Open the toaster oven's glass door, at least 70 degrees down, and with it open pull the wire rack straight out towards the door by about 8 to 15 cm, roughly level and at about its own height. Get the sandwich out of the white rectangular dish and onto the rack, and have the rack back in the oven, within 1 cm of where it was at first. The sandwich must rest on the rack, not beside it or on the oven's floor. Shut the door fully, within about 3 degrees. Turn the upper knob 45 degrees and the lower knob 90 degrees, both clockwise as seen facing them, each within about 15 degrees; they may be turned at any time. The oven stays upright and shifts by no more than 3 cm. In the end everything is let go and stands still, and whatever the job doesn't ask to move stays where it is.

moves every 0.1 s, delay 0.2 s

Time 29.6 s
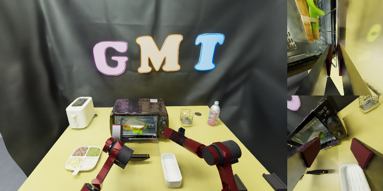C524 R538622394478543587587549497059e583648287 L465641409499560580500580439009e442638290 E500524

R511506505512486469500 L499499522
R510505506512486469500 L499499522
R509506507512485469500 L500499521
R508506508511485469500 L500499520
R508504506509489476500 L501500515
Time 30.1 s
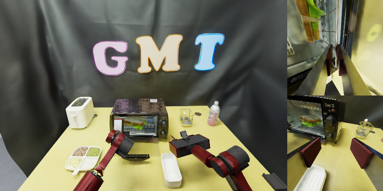C524 R545625396476533591595488529058e609648289 L465641421499561580500580439009e440633298 E500524

R506503504507492483500 L501500510
R503502503503496491500 L500499504500500500519
L500499501500500500520
L500499500500500500505
hold
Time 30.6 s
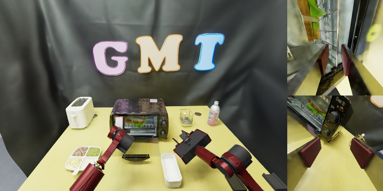C524 R547626399472530591579453540058e624643293 L465641426499561580500580439025e439629303 E500524

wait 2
L500495494
L500491488
L504487476500500500505
L508487466500500500505
L516493455500500500516
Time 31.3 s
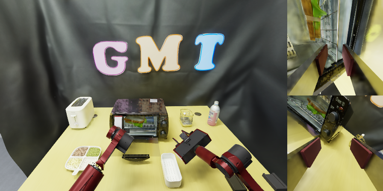C524 R547626399472530591579453540058e624643293 L465639422499561579500579439029e440630300 E500524

L522498447499500500515
L524501444499500500517
L524501444500500500514
L524508449500500500510
L525514455500500499508e505514469
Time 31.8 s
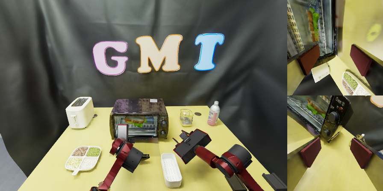C524 R547626399472530591579453540058e624643293 L475635396498561579500579439061e449638285 E500524

L522522468e499512477
L519527481
L511522498
L503515511
L500510513
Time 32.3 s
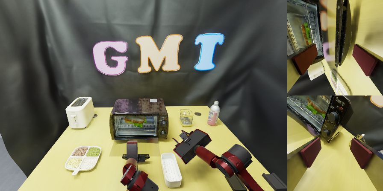C524 R547626399472530591579453540058e624643293 L487645379499561579501579439069e451645271 E500524

L500507510
L500503505
hold
hold
hold
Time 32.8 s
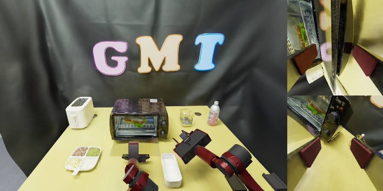C524 R547626399472530591579453540058e624643293 L487649384499561580500580439069e450644272 E500524

L499499502
L499498504
L500485504498500500500
L500473504497500500500
L500462509496500500500
L500456514496500500500
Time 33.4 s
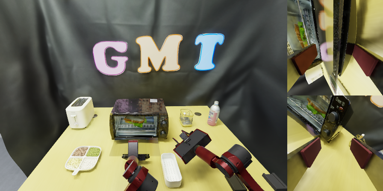C524 R547626399472530591579453540058e624643293 L487647385498563577500577437070e452641276 E500524

L501454522496500500500
L500457526496500500500
L500460531498500499504
L500464534499500499500
R489504506501508495500 L500467537499500500500
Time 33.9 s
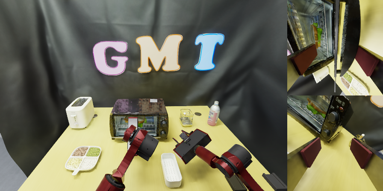C524 R547626399472530591579453540058e622643293 L487625395499569572500572431072e460624291 E500524

R479509512502517489500 L500470540e492459538
R466511515502522486500 L499476537499500500500e489463533
R461513518502526484500 L499480534
R465509513502521487500 L499486527
R474505509502515490500 L499491521
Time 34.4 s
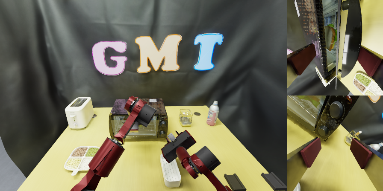C524 R539632405505531595577439516058e597644297 L487611415499571570500570429075e458605308 E500524

R487502505501508494500 L499494515
R495499501 L499495511
L499497506
L500498501
hold
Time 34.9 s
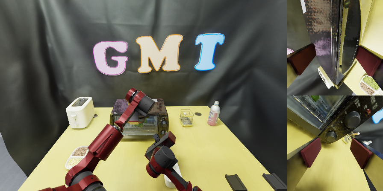C524 R529634408526527593571429501058e573637300 L487608424499571570500570429075e456596314 E500524

hold
R504507508 L499499491
R506514516500501501500 L500498482
R507517522500501501494 L496498471
R507519527499501500494 L491498462501502500500
R504511521499500500494 L475503463505507499500
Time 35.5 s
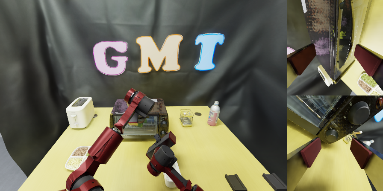C524 R531639412526527592571430500056e574637301 L486606419499571571501571429075e456601312 E500524

R501503514500500500495 L459506468508511498500
R500501507e493499498 L453510469509512498500
Re494502495 L452509469510512498500
L452509469509512498500e453547482
L452507470509512498500e448542483
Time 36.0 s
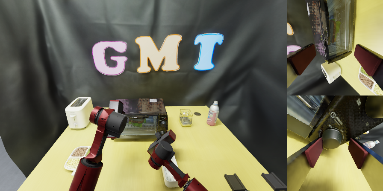C524 R533643421527528592571430500050e572634303 L468606400513560579491580441075e448625300 E500524

L463505477508509499500
L473505483505506499500
R500500500500500500460 L487503491502504499500
R500500500500500500460 L496501499
R500500500500500500467e496502495
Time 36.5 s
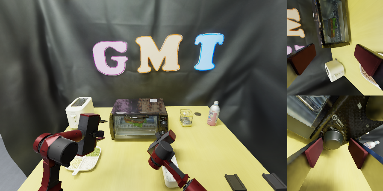C524 R532643421527528592571430501042e572634303 L449609388529548583484588455075e429642292 E500524

R500500500500500500467e496502496
R500500500500500500467
hold
hold
hold
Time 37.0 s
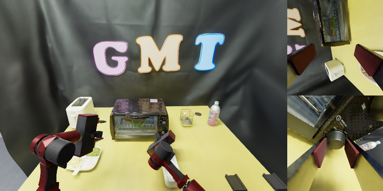C524 R532643421527528592571430501035e571635302 L448609388530548583484588455075e428643292 E500524

R500499500500500507490
R499500500500500514490
R499500500501500524490
R500500500501500532490
R500500500500500533490
R500501500500500533490
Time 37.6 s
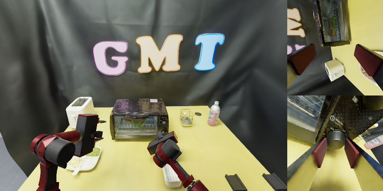C524 R532644421518535592588453500034e573637300 L448609388530548583484588455075e428643292 E500524

R501501500500500534490
R501501500500500534490
R500500500500500533490
R500500500500500533490
R501500500500500534490e504512481
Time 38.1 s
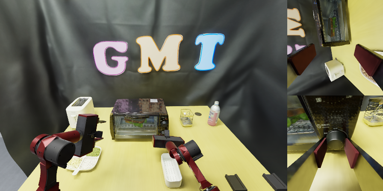C524 R531644420493539592599517500034e579644293 L448609388530548583484588455075e428643292 E500524

R501500500500500534490e503511482
R501500500500500526490
R501500500500500517490
R501500500500500508521
R501500500500500502521
